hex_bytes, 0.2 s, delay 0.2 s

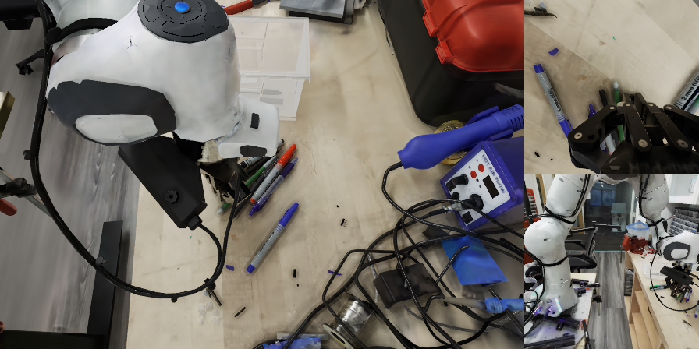R -64 532 245, 0 100 -1, -66 0 75, 14. Camera 546, 1 89 46, 100 -1 0

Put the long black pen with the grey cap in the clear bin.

80080080080B806801FFF
